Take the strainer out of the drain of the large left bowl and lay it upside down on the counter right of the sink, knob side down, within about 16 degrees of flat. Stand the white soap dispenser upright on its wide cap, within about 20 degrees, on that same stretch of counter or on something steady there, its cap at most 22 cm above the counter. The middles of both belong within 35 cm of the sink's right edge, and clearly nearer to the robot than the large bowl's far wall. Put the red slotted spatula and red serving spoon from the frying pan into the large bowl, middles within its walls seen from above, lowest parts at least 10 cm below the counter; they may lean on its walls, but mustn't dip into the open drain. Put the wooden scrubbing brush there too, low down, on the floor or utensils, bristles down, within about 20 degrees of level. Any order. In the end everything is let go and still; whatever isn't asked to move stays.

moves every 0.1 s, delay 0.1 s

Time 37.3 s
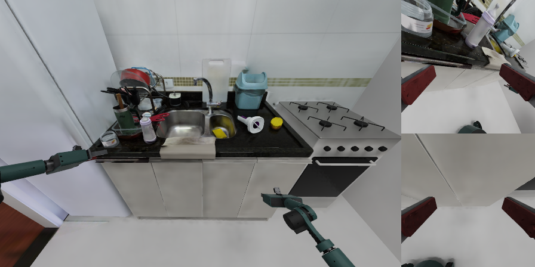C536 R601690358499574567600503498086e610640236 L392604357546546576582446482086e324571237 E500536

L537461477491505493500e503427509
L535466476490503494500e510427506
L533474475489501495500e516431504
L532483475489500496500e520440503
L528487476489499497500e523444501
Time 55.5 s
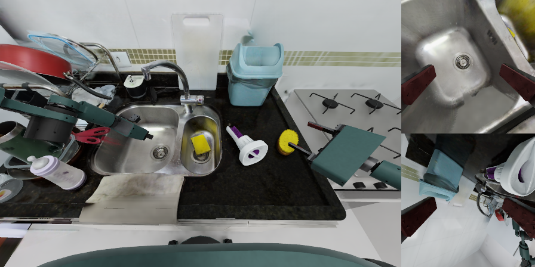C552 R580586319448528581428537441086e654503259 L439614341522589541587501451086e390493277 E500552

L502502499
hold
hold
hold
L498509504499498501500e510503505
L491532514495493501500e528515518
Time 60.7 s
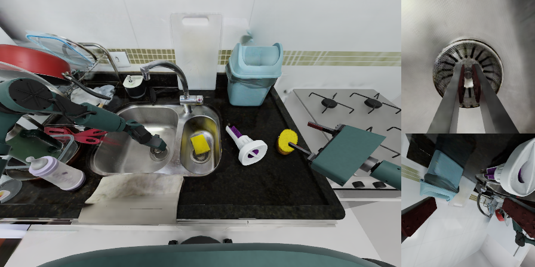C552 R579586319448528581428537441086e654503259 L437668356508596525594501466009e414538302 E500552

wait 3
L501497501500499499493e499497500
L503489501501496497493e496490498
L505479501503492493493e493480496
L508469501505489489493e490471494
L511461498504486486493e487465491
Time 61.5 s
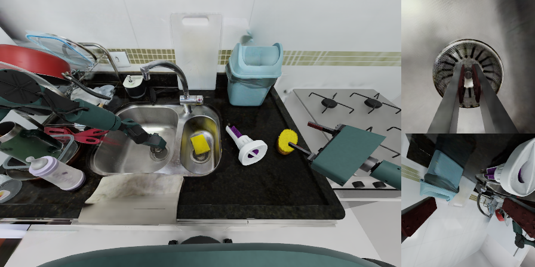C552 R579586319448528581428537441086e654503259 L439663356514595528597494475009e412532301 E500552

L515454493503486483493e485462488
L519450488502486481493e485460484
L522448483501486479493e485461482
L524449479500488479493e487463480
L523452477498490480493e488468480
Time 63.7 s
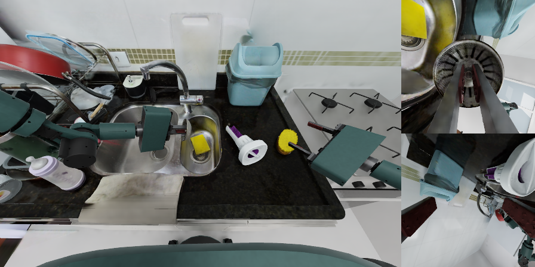C552 R579586319448528581428537441086e654503259 L488591328585538537528409530008e400499284 E500552

L528445466486505474493e501497497
L519454470487506479493e500497497
L512464476490505484493e501498498
L506479485494503491493e501498498
L502493495498501497493e500500500
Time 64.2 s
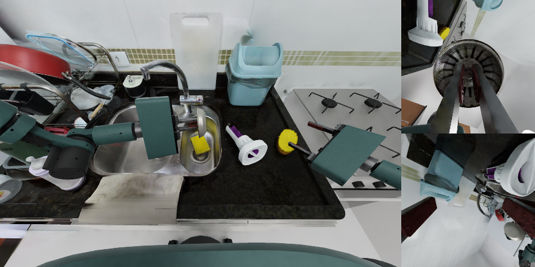C552 R579586319448528581428537441086e654503259 L501567313597506524493413549008e400497282 E500552

hold
hold
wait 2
R495498501501498500500e499500501
R483494503501493501500e496497504
R467490504501488501500e490493508
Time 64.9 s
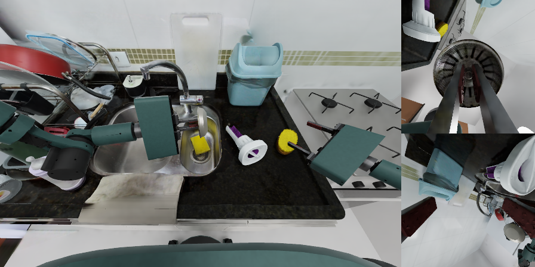C552 R577585319445527579430537439086e654503260 L501565312597505523492414550008e401497282 E500552

R453486504502483500500e486491513
R442484502502478499500e482489515
R435482499502476497500e479488516
R432482495502475496500e476489517
R431481492502476495500e475490518
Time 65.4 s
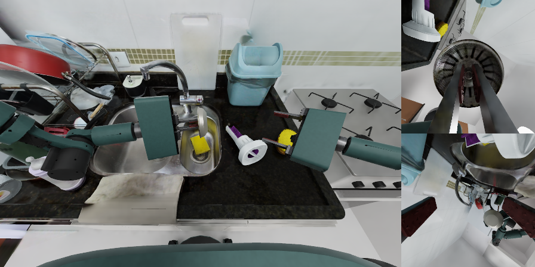C552 R548577319420526554458540419086e645498266 L501565312597505523492414550008e401497282 E500552

R434481489503478493500e475491517
R438481487503480493500e476493516
R445481488504483494500e477494515
R453482489504486494500e479496513
R461484491503490495500e483497510
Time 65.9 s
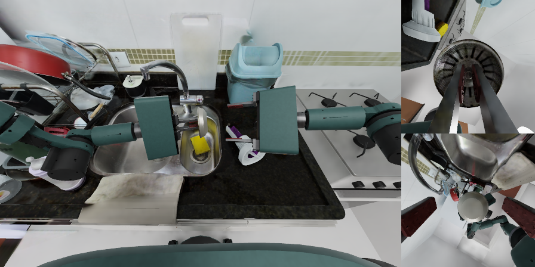C552 R515566313409534523495547412086e632494275 L501565312597505523492414550008e401497282 E500552

R472487494503493497500e487499508
R484492496501496498500e493500505
R494497498e497500502
hold
hold
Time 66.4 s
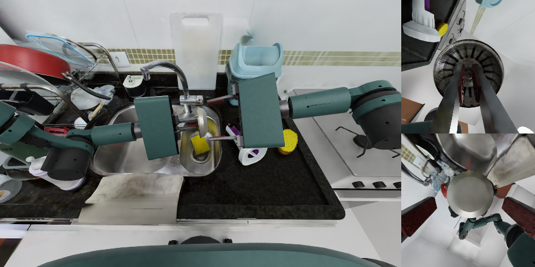C552 R505562310409538516505550413086e627493277 L501565312597505523492414550008e401497282 E500552

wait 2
R497502501
R494504501
R494505501501500501500
R494505501
R492505501
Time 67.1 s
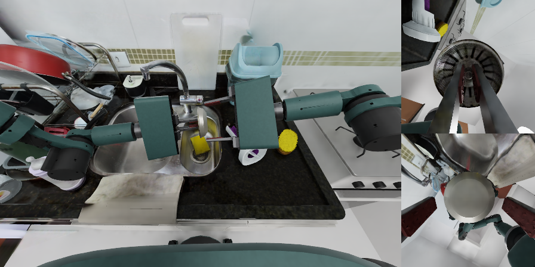C552 R503563310409537516505550414086e623492279 L501565312597505523492414550008e401497282 E500552

R490504502
R494502501
R495502501
R493503501
R494503501
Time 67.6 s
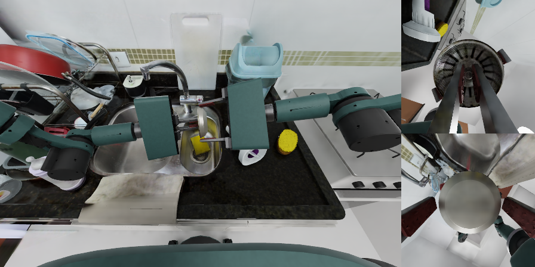C552 R499565311409537516505550414086e618491280 L501565312597505523492414550008e401497282 E500552

R495502501
R496501501
R498501500500500500460
R500501500500500500460
R500500500500500500460
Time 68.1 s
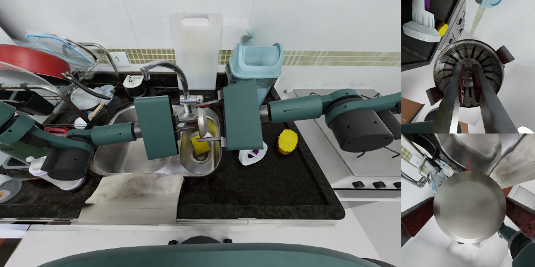C552 R497566311409537516505550414081e615491281 L501565312597505523492414550008e401497282 E500552

R500500500500500500460
R500500500500500500460
L500500500500500500515
L500500500500500500514
L500500500500500500506
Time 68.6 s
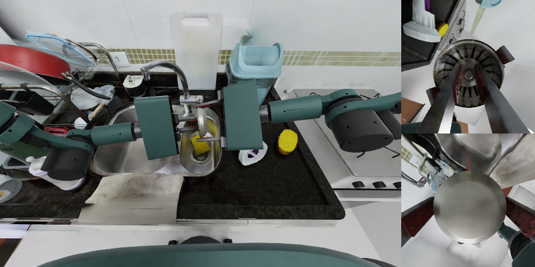C552 R497566311409537516505550414081e615491281 L501565312597505523492414550019e400497282 E500552

hold
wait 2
R503497500 L497497500
R506494500 L494495500
R507492500 L493494500500500500515
R508492500 L492494500500500500515
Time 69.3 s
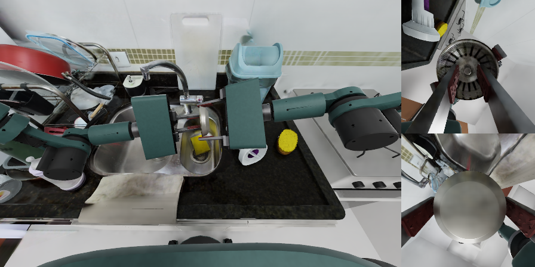C552 R498565312409537517505550414081e617491280 L500564312597505523492414550027e399496281 E500552

R508492500 L492493501
R508492500 L492493501
R505495500 L495496500
hold
hold
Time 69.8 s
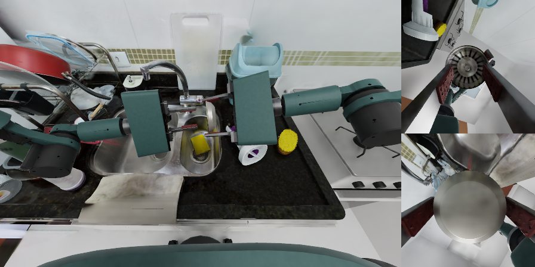C552 R502561312409537517505550414081e624492279 L496561312597505523492414550037e394494279 E500552

hold
R500508497500500497490e494497499
R502532489499499488490e482492499
R509560479498497477490e467487498
R523580471498496467490e453482494
R544590469499496459490e443481489
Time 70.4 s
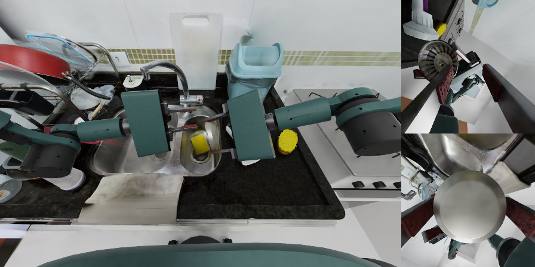C552 R506580306421559514520546414081e613488277 L496561312597505523492414550037e394494279 E500552

R568587471500497454490e436483484
R590573476501498452490e434486478
R602552483502499453490e434491474
R603529487501503457490e440497473
R591509492502502462490e450501474
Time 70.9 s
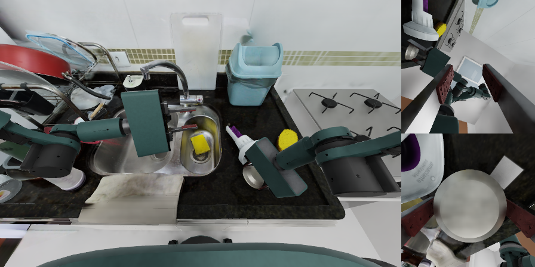C552 R550618294493599514551516415081e581481266 L496561312597505523492414550037e394494278 E500552

R570497495502503471490e462503479
R541494497502502484490e479502487
R514497499501500495490e493501495
hold
hold
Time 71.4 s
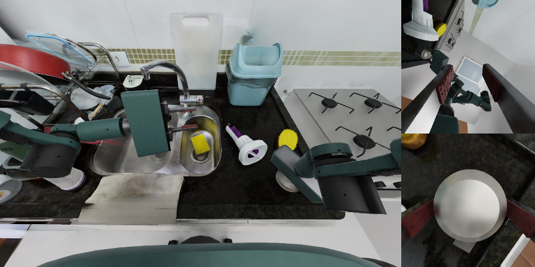C552 R576618292529594517551500414081e566481258 L496561312597505523492414550037e394494278 E500552

hold
hold
R500504501
R500509501
R501510500
R501510500
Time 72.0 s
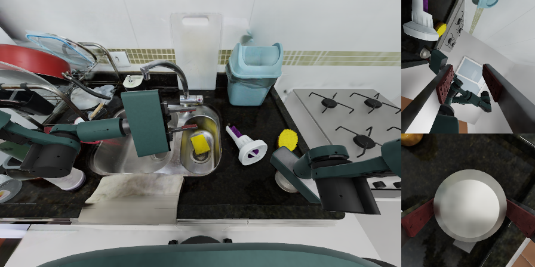C552 R576620292529594517551500414081e564483258 L496561312597505523492414550037e394494278 E500552

R500510500500501499490
R500510500
R500506500500500500514
R500501500500500500506
R500500500
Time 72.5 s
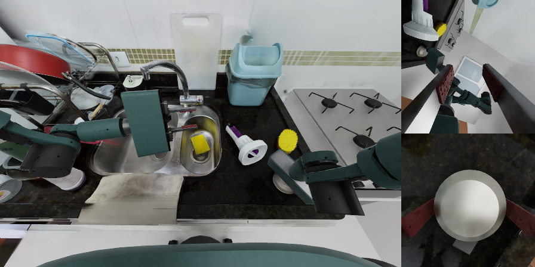C552 R576624292530594517550500414085e559486260 L496561312597505523492414550037e394494278 E500552

hold
hold
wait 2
R500494499
R499488499
R499492500
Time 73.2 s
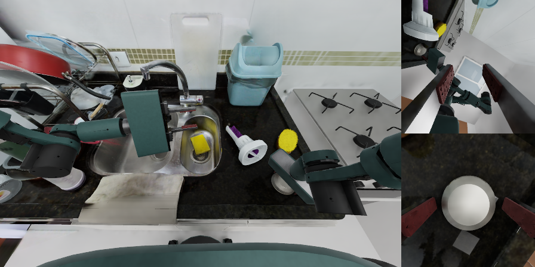C552 R576622293530594517550500414086e560485259 L496561312597505523492414550037e394494278 E500552

R499492500
R499488499
R499491500
R499491500
R499488499
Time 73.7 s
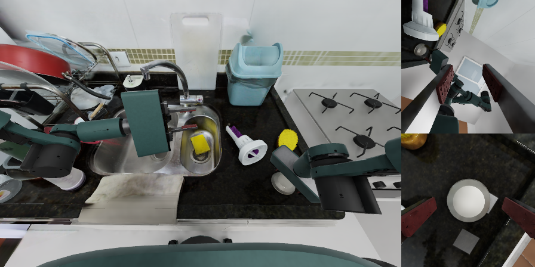C552 R576617292530594517550500414086e566481258 L496561312597505523492414550037e394494278 E500552

R499492500
R499492500
R499488499
R499491500
R499497500
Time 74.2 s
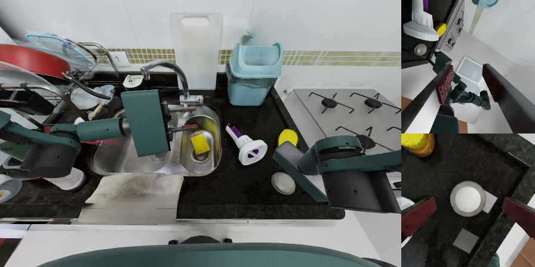C552 R575612292530594517550500414086e572478256 L496561312597505523492414550037e394494278 E500552

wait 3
L500501501e499500500
L498505503500500503500e498499499
L495511506499499506500e497498497
L493516509499497508500e496497497
L490520511499496510500e495497496
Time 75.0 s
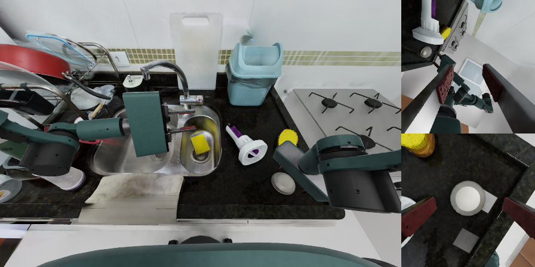C552 R575612292530594517550500414086e573478255 L495565313596511524497414551037e393494278 E500552

L485524514498496512500e494496495
L480527516497495514500e492495493
L476528518497494516500e491494492
L471529519497493517500e491494491
L465530519497492518500e491494491
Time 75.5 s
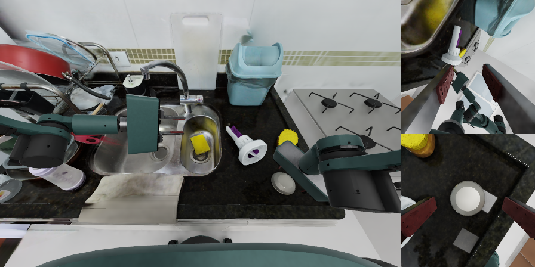C552 R575612292530594517550500414086e573478255 L484580321587538532515419556037e390491274 E500552

L460529519496491519500e490494490
L454527519495490519500e489494490
L449526517495489519500e489495490
L445523514495489519500e489495490
L442519511494488518500e489495489
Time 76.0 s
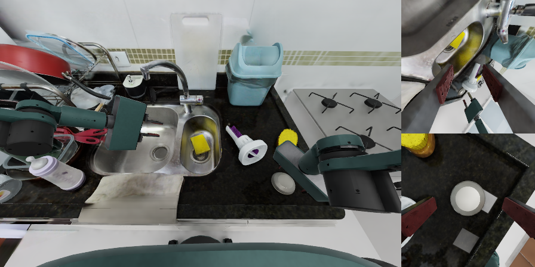C552 R575612292530594517550500414086e573478255 L459595330560569540531433568037e384488269 E500552

L441516509494488518500e490495489
L440513505494488517500e490496490
L440509502494488517500e490496490
L442505499494488516500e490497490
L445502496495488514500e491497490
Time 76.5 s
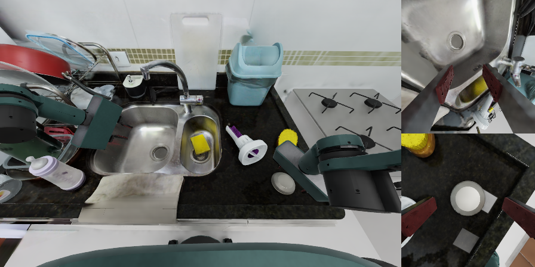C552 R575612292530594517550500414086e573478255 L425603332524589540532454583037e379486263 E500552

L449500494495489513500e492497491
L454498492495490512500e493498492
L460497492496491510500e493498493
L467497492497493508500e494499494
L474497493497494507500e496499496
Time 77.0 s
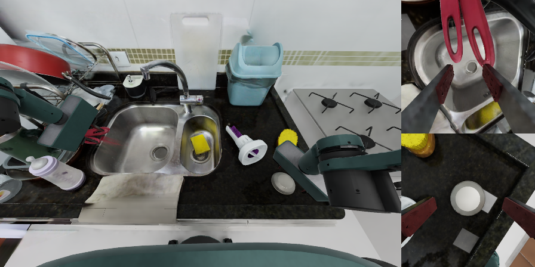C552 R575612292530594517550500414086e573478255 L400602328496594533524469592037e375484258 E500552

L481497495498495505500e497500497
L489498497499497502500e498500498
L496500499e499500500
hold
hold
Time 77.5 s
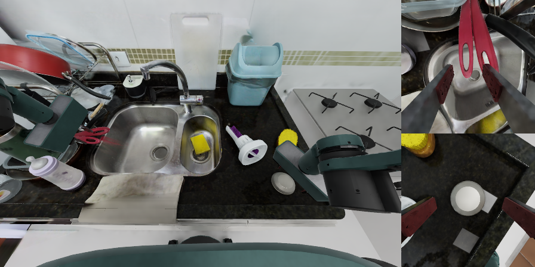C552 R575612292530594517550500414086e573478255 L393601326488595530520472594037e374484257 E500552

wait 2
L500505500500501500500
L499510500500502500500
L498512500
L498512500499502501500
L498513502
L499514504
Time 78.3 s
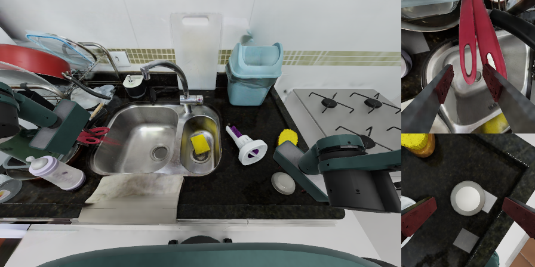C552 R575612292530594517550500414086e573478255 L392606326488595530523473594037e375485260 E500552

L499508502
L499508502
L499512504
L499508502
L499504500
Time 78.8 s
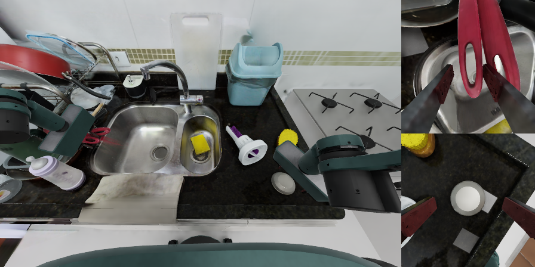C552 R575612292530594517550500414086e573478255 L392612327488595530523473594037e378487265 E500552

L500503501
L500502501500500500463
L500501500500499500463
L500500500500500500478
L500500500500500500478
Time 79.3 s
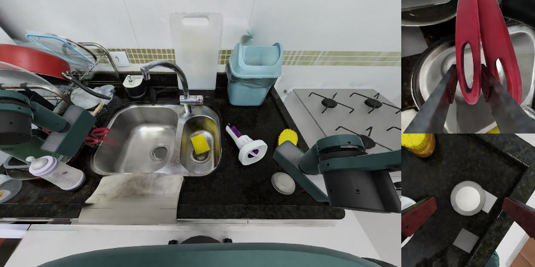C552 R575612292530594517550500414086e573478255 L392612328488595530523473594023e379487266 E500552

L500501500500500500478
hold
hold
L502496503500504502490
L505492506500508506490
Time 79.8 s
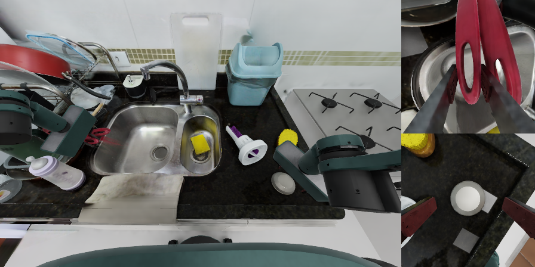C552 R575612292530594517550500414086e573478255 L391613328488595530523473594023e379487266 E500552

L506492503501505506490
L507494500501502505490
L507494499500501506490
L507494499500501506490
L507494500501501505490
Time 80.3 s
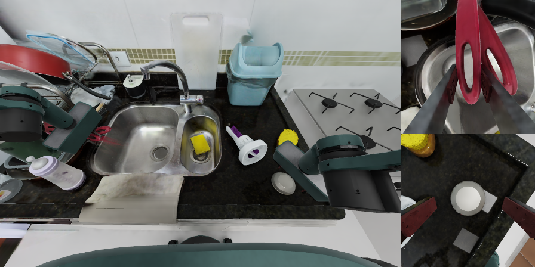C552 R575612292530594517550500414086e573478255 L395608329480593531533476591023e386485266 E500552

L507494499501501505490
L508494498500500503490
L510493498500498500490
L510492498500498498490
L510493498
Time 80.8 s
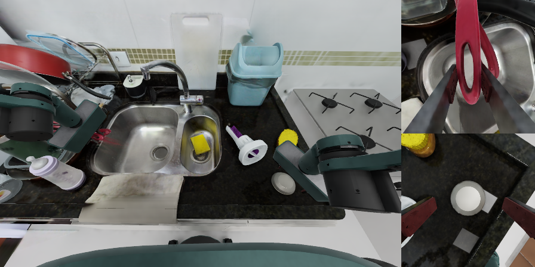C552 R575612292530594517550500414086e573478255 L400605328476592532533477592023e392484265 E500552

L510493498500498499490
L510493498500498498490
L506496499
hold
hold
